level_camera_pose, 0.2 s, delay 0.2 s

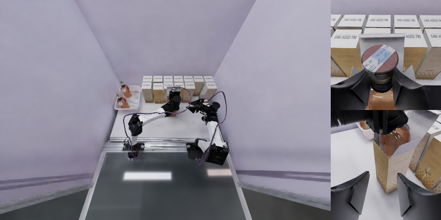R 208 646 449, -87 0 49, 49 2 87, 49. L 76 621 563, -4 1 100, 100 1 4, 33. Camera 956, 1 85 53, 100 -1 0
R552662362413500549549502587049 L519655391496501600600501504033

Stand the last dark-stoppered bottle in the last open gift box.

R552662362413500549549502587050 L517667389495498600600496505000
